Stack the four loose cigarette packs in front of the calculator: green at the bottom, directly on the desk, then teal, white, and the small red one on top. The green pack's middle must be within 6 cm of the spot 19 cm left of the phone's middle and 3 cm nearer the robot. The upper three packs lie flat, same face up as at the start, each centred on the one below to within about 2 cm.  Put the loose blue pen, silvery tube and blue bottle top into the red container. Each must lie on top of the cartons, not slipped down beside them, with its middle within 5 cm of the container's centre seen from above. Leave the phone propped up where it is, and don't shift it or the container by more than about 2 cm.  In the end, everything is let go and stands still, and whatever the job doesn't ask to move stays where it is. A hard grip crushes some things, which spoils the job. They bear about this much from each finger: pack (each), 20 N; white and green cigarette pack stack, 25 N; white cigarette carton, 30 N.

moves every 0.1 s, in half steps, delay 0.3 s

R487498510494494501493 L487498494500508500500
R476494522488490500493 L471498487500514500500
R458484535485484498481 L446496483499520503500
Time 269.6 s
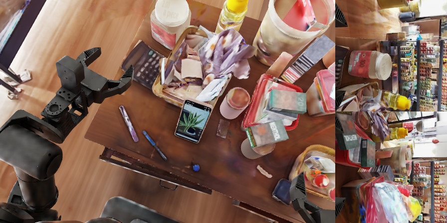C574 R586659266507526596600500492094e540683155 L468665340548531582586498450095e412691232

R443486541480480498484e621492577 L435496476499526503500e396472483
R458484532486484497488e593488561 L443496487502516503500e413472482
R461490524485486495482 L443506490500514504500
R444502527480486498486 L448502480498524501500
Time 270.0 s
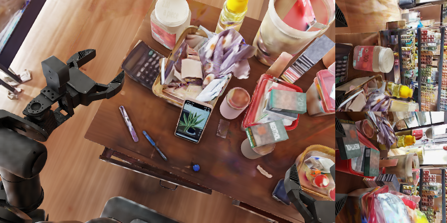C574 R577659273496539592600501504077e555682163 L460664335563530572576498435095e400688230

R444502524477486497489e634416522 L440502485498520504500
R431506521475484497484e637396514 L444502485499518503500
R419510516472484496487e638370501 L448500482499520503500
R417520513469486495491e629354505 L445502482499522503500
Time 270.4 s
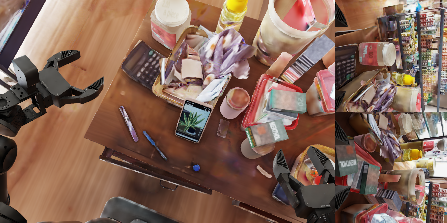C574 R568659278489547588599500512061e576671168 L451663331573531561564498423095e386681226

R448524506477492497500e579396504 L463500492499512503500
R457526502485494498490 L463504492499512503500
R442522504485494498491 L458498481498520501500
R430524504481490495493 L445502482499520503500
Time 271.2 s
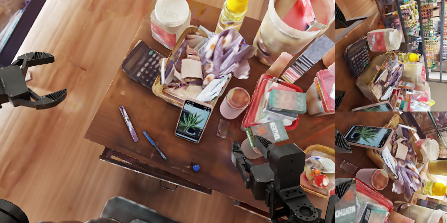C574 R544664281482567572597500524042e601642180 L435662324586532541543499410095e373672222

R451512508489492497500 L464500491499512503500
R452512510491494496500 L464500491501512502500
R443518513487494494500 L456498482500520500500
R427522514484492496500 L449500484498522501500
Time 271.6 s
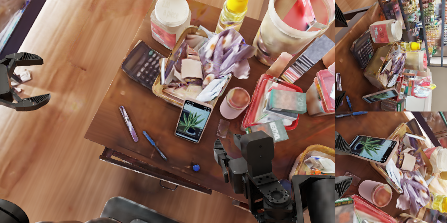C574 R532668282481575564596500528036e599644197 L427661320591533526528500404095e368667224

R455514511490496499500e490484557 L467500492499514503500
R455514511489494497495e491474555 L467498492501512502500
R449518516487494494495 L459498482500518500500
R431522518485494495500 L451498485500520500500e469458511
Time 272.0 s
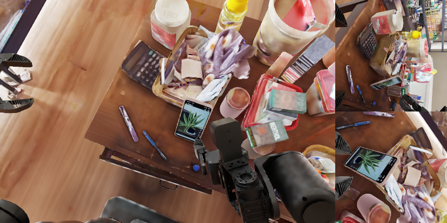C574 R520672284480581556595501532036e594645213 L419661317593533514515500401095e365664226

R456514512491496496500e482472555 L469496491501512502500e468456505
R456516512491496496500e482464552 L475504494498508504500
R453522519489496493500 L479502492498508501500
R435530516486494492500 L479500492500510500500
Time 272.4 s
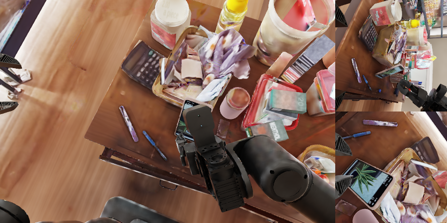C574 R510675286480585549593502536032e589642225 L413660314594534504504501400095e362660228

R459520513492498495500 L485500495500506500500e479464501
R461522512492498498500e477462539 L496500500e476460496
R452530517490498495500e467454550 L496506498
R445534521490496492500
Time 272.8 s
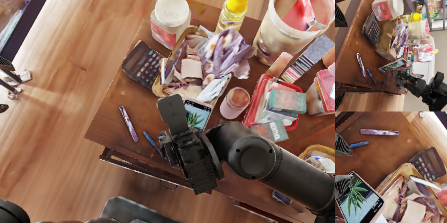C574 R499680290482590541592501538032e581637237 L409659312594533498498501400095e359655228

R462524511492496495500
R464526510493498497500e467472534 Le486472499
R453534514491498496500e455466541 Le485468498
R446540518491496493500 L497506499
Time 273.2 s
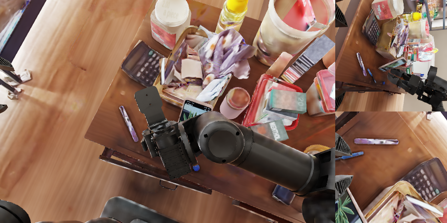C574 R490685292484592535592500540032e574633245 L409660312594534498498500400095e357651228

R466528513494498494500
R469526511495498496500
R465530512493498497500e459482525 Le487474498
R464530510493498497500e456480524 Le487470498
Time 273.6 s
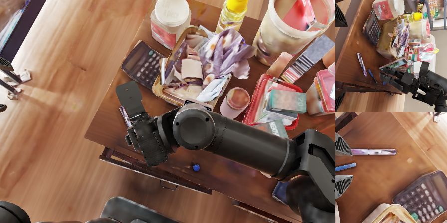C574 R480692295486595529591500542032e564630252 L409660312594534498498500400095e355648227

R475522513
R477520509496500498500
R489512504
R492510502
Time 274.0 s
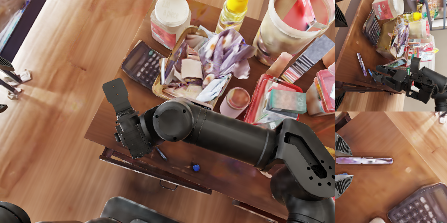C574 R474696297487596526590500543032e558628255 L409660312594534498498500400095e355646227

R489512502 Le491476501
R487512501499498498500e483494506 Le491474501
R489512502e484492508
R491508505499500498500
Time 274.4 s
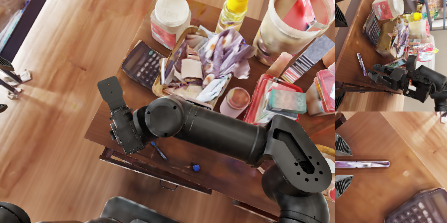C574 R471699298487596525590500544032e554628257 L409660313594534498498500400095e354645227

R493508504
R490508503497500499500
R494506501
R498504501 Le494482501
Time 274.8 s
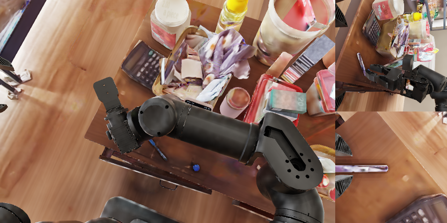C574 R469700298488596524590500544032e551628258 L409660312594534498498500400095e353643227

Le494484501
hold
hold
hold
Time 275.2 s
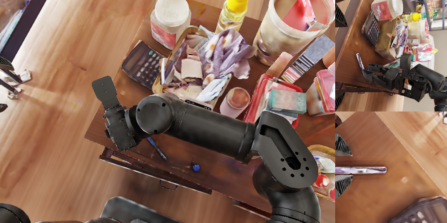C574 R468701299488597523590500544032e550628258 L409660312594534498498500400095e353641227

hold
R505502501
R509504504
R512504504
R510506505
R508510505
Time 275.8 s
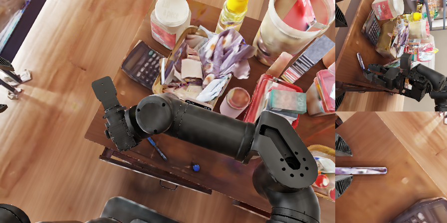C574 R468702298488597523590501545032e550628258 L409660312594534498498500400095e353641227

R508510505
R505512504
R503514505
R502512503
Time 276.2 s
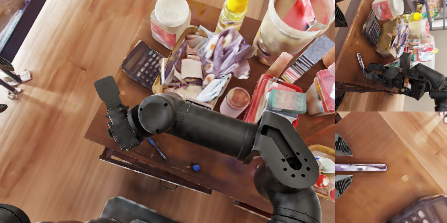C574 R469703299488597523590501545032e551628258 L409660312594534498498500400095e352641227

R499512503
R499512503e495518499
R499512503e495520496
R497510502
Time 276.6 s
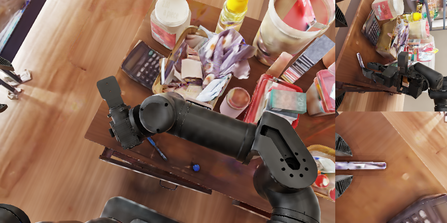C574 R470705300488597523590500544032e550630258 L409660312594534498498500400095e352641227

R498510504
R498510504
R500510500
R500510500
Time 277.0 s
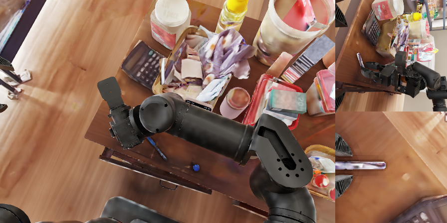C574 R470708301488597523590500544032e549632257 L409660312594534498498500400095e352641227

R500510500
R500510500
R500508500
R500508500
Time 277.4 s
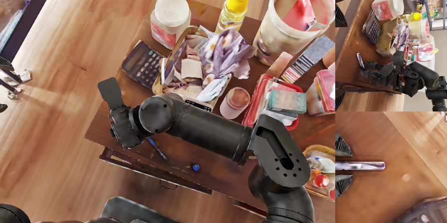C574 R470709301488597523590500544032e549633257 L409660312594534498498500400095e352641227

R500500500
hold
hold
hold
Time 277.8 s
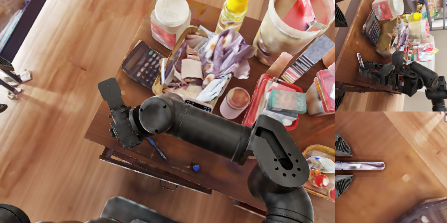C574 R469709301488597523590501544032e549633257 L409660312594534498498500400095e352641227

R500498500
R500494500
R501494502500500500494
R499496503501500502494
R498496501501500502488
R501498502500500500488
R501498502500500500488
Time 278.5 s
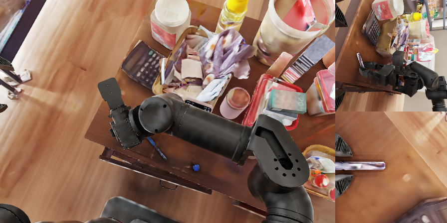C574 R469709301488597523590501544028e549633257 L409660312594534498498500400095e352641227

R501498502500500500488
R500498500500500500490
R500498500500500500492
R500498500500500500492
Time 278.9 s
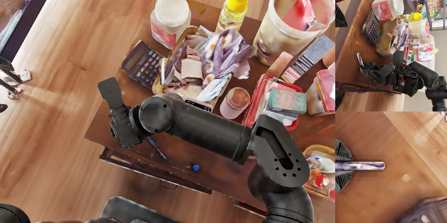C574 R469709301488597523590501544014e549633257 L409660312594534498498500400095e352641227

R500500500500500500495
R500500500500500500504
R500484500
R500470500
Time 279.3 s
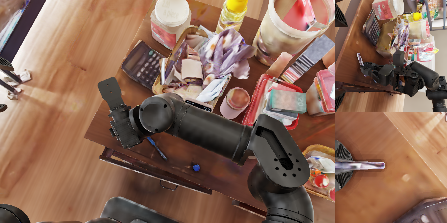C574 R469709301488597523590501544013e549633257 L409660312594534498498500400095e352641227

R499454503
R501448502
R501466502
R501490502
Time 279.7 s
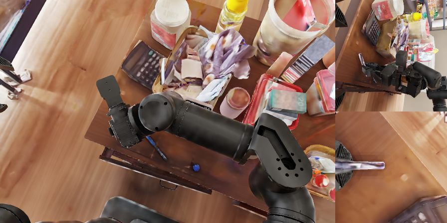C574 R469702301488597522590501544013e549630258 L409660312594534498498500400095e352641227

hold
hold
R515490491
R530480480
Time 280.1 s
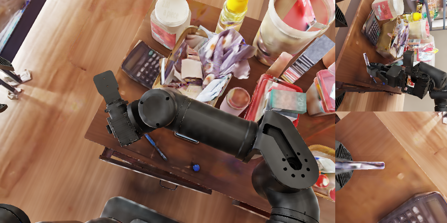C574 R469699301488597523590501544013e551628258 L409660312594534498498500400095e352641227

R542468473
R546464468
R544468472
R546470468503502501500
R551472465e559464474
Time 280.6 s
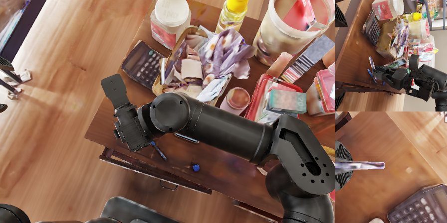C574 R477694295488597522590501544013e559626255 L409660312594534498498500400095e352641227

R552472462e559456470
R557482463501502497500
R560496460
R553502464500504500500
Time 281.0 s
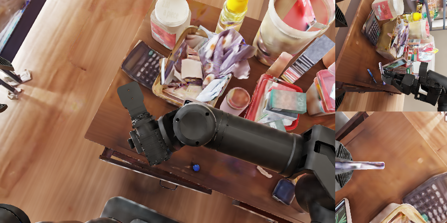C574 R488688289488596524590501543013e571622249 L409660312594534498498500400095e352641227

R553508464
R553514459500504500500e550494451
R553516456e549492450
R556506457500504500500
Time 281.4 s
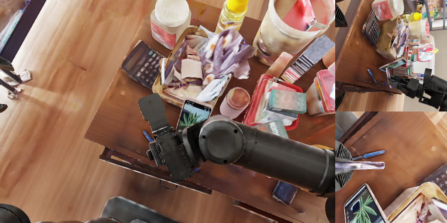C574 R499688281489596524591500541013e582620241 L409660312594534498498500400095e352641227

R558498456500506500500
R553496456
R559506470500502500500
R564514483
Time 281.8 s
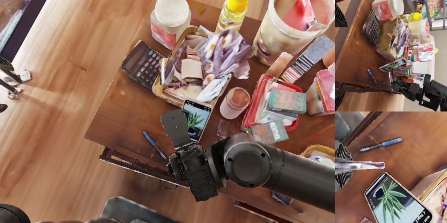C574 R511689272490596524593500538013e592619230 L409660312594534498498500400095e352641227

R566520486500504500500
R562528495
R560534503
R561536508
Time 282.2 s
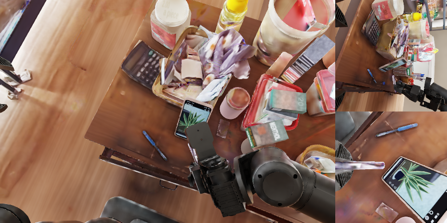C574 R525692268491596525593500537013e599619216 L409660312594534498498500400095e352641227

R536522506
R525524503
R526532505
R530534503
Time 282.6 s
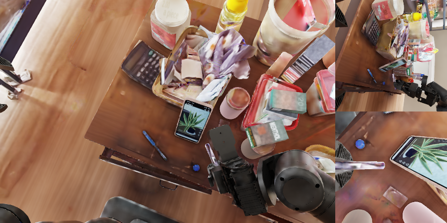C574 R535697269491596525593500536013e602621209 L409660312594534498498500400095e352641227

R522528501
R517522501
R512516500
R509516499
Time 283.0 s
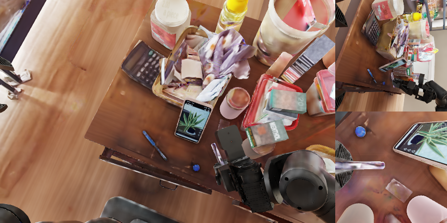C574 R540703270491596525593500536013e603622207 L409660312594534498498500400095e352641227

R504516500
R504516500
R504516500
R502516499
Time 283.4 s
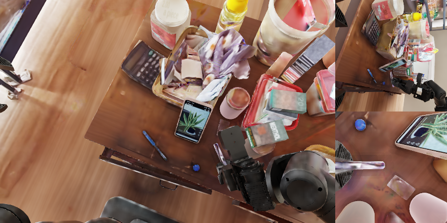C574 R541706270491596525593500536013e603624206 L409660312594534498498500400095e352641227

R502516499
R502510499498502501514
R500506500498502501513
R500504500500500500510
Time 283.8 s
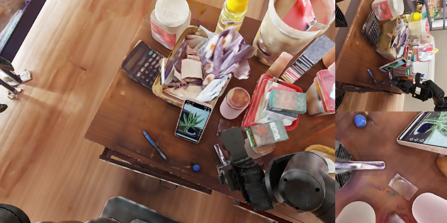C574 R542708270491596525593500536014e603624206 L409660312594534498498500400095e352641227

hold
hold
hold
hold
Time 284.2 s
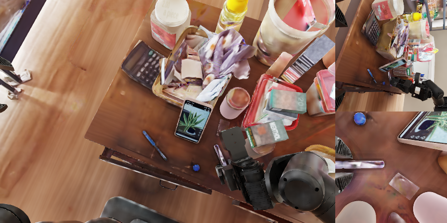C574 R542708270491596525593499536024e603625206 L409660312594534498498500400095e352641227

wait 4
R499476498500498500500
R499454498500496500500
R501420497504482500508
R501400490505470501508
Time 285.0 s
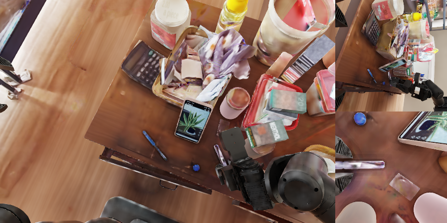C574 R541706269490597524593501537024e603622205 L409660312594534498498500400095e352641227

R500400488507464500513
R503410489507464500509
R509418495505462501514
R515422502508462502511
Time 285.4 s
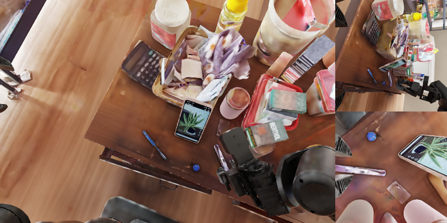C574 R540689265483596522582501557035e604616204 L409660312594534498498500400095e352641227

R528428520508464502518
R540434532507464503513
R549448543504466502520
R559456548503466501515e506474459
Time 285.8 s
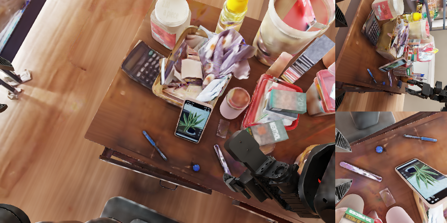C574 R543676266476595520566500575049e604613201 L409660312594534498498500400095e352641227

R568458555503462501510e504472465
R555472533501472497500e503480475
R557494524499470498500
R552510532499466503500
